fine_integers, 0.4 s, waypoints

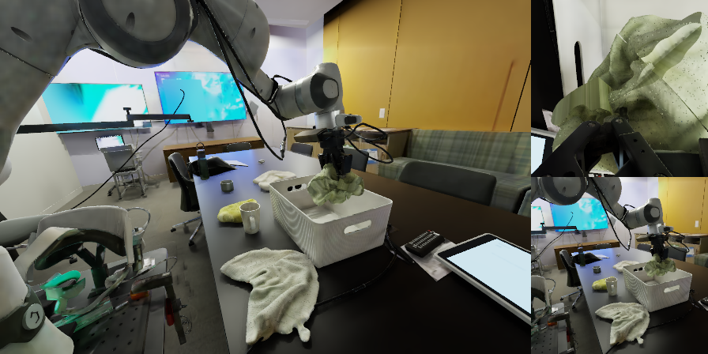R 745 122 231, 7 -13 -99, 8 99 -12, 46. Camera 309 -341 445, 36 88 -30, 92 -39 -5
74456,12238,23068,1138,30612,-1885,4644

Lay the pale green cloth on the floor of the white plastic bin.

75849,12020,11032,958,30187,-2339,788
